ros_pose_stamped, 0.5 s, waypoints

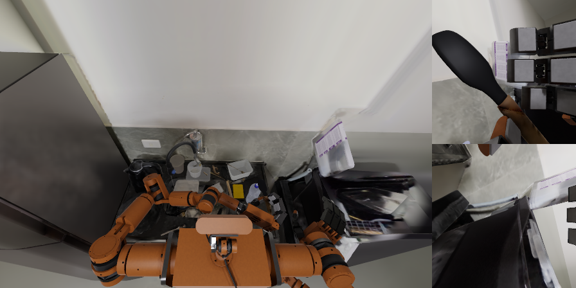R 245 -483 316, 79 -1 -61, 0 100 -3, 114, tips -129 -30 147, -227 -163 111, -204 -195 107, -175 -221 96. L 282 -254 406, 95 -31 -2, -24 -79 57, 15, tips -133 66 124, -127 97 115, -87 108 116, -63 132 104. Camera -120 35 1258, 68 -2 -74, 0 -100 3
right_pose: {position: {x: 0.2445, y: -0.4831, z: 0.3155}, orientation: {x: -0.008, y: 0.897, z: -0.011, w: 0.441}}
right_gripper: {position: 0.1140}
right_thumb: {thumb_x: -0.1292, thumb_y: -0.0302, thumb_z: 0.1472}
right_index: {index_x: -0.2270, index_y: -0.1626, index_z: 0.1106}
right_middle: {middle_x: -0.2043, middle_y: -0.1952, middle_z: 0.1074}
right_ring: {ring_x: -0.1755, ring_y: -0.2206, ring_z: 0.0957}
left_pose: {position: {x: 0.2818, y: -0.2538, z: 0.4060}, orientation: {x: 0.706, y: 0.104, z: 0.628, w: 0.311}}
left_gripper: {position: 0.0154}
left_thumb: {thumb_x: -0.1328, thumb_y: 0.0656, thumb_z: 0.1236}
left_index: {index_x: -0.1266, index_y: 0.0974, index_z: 0.1151}
left_middle: {middle_x: -0.0867, middle_y: 0.1083, middle_z: 0.1155}
left_ring: {ring_x: -0.0632, ring_y: 0.1315, ring_z: 0.1040}

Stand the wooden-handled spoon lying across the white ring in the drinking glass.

right_pose: {position: {x: 0.2445, y: -0.4832, z: 0.3155}, orientation: {x: -0.008, y: 0.898, z: -0.011, w: 0.441}}
right_thumb: {thumb_x: -0.1291, thumb_y: -0.0299, thumb_z: 0.1473}
right_index: {index_x: -0.2263, index_y: -0.1622, index_z: 0.1112}
right_middle: {middle_x: -0.2039, middle_y: -0.1950, middle_z: 0.1078}
right_ring: {ring_x: -0.1750, ring_y: -0.2203, ring_z: 0.0961}
left_pose: {position: {x: 0.2644, y: -0.2639, z: 0.3450}, orientation: {x: 0.662, y: 0.068, z: 0.688, w: 0.289}}
left_gripper: {position: 0.0146}
left_thumb: {thumb_x: -0.1331, thumb_y: 0.0656, thumb_z: 0.1235}
left_index: {index_x: -0.1269, index_y: 0.0978, index_z: 0.1154}
left_middle: {middle_x: -0.0871, middle_y: 0.1086, middle_z: 0.1156}
left_ring: {ring_x: -0.0633, ring_y: 0.1317, ring_z: 0.1041}
